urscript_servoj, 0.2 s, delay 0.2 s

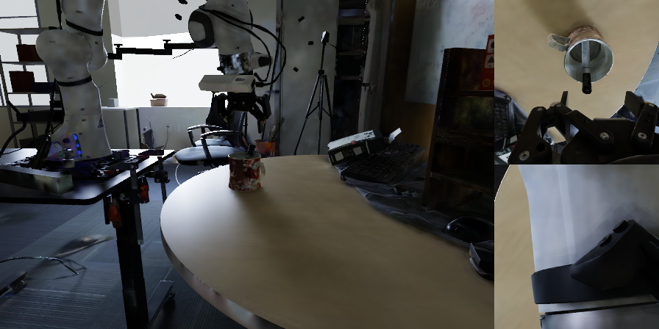R joints 1 18 -19 -123 34 134 -113, 550 -110 157, 9 31 -95, -94 34 2, 88. Camera 631 -951 269, -9 97 -24, 100 9 0
servoj([0.0236, 0.3189, -0.3304, -2.1481, 0.5982, 2.3406, -1.9736])
rq_move(1)

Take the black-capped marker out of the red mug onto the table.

servoj([0.0058, 0.3281, -0.3171, -2.1329, 0.6262, 2.3431, -2.0101])
